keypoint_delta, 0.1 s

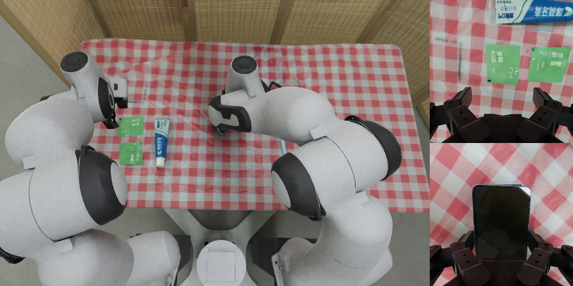R 77 1035 446, -2 100 -1, 61 0 -80, 72. L -348 960 412, 0 100 0, 9 0 -100, 85. Camera 1092, 0 95 30, 100 0 0

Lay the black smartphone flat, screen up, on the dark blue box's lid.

R500500500525500469477500532 L500511500500501504500501495
